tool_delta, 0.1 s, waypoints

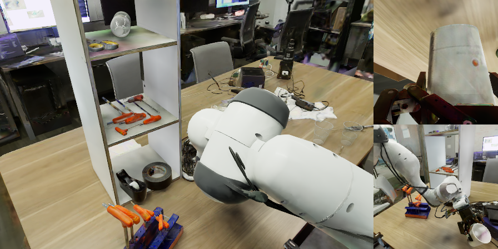R 301 744 794, 66 74 12, -20 2 98, 78. Camera 836, 0 53 85, 100 0 0

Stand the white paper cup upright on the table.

R508494494498486500501
